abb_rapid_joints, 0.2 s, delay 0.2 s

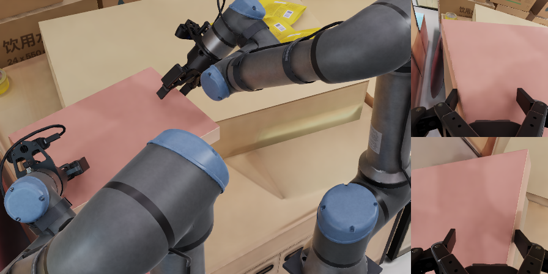R joints -88 -97 -122 -28 123 6, 538 -248 287, 33 55 -77, 13 -83 -54, 88. L joints -77 -91 -140 -2 53 15, 513 92 275, 60 -48 -64, -38 -87 30, 88. Camera -373 455 1311, 52 -47 -71, -67 -74 0
T_ROB_R: MoveAbsJ [-88.5,-96.8,-121.6,-27.6,123.3,6.1], vmax, fine, tool0;
T_ROB_R: g_MoveTo 87.6;
T_ROB_L: MoveAbsJ [-77.1,-91.4,-140.3,-1.6,53.0,15.0], vmax, fine, tool0;
T_ROB_L: g_MoveTo 87.6;

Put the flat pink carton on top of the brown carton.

T_ROB_R: MoveAbsJ [-88.4,-96.9,-121.9,-27.1,123.7,6.1], vmax, fine, tool0;
T_ROB_R: g_MoveTo 87.1;
T_ROB_L: MoveAbsJ [-77.3,-91.7,-140.5,-0.8,52.8,14.4], vmax, fine, tool0;
